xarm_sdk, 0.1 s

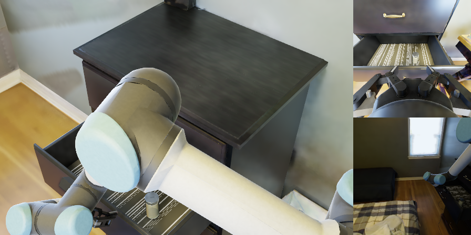R 594 149 -202, 1 -79 -61, -100 -2 0, 85. Camera -62 564 818, 50 -55 -67, -74 -67 0
arm.set_servo_cartesian([593.6, 149.0, -202.4, 179.9, -52.3, -89.0])
arm.set_gripper_position(848)

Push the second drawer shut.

arm.set_servo_cartesian([594.6, 157.0, -220.6, 179.7, -55.0, -88.9])
arm.set_gripper_position(850)
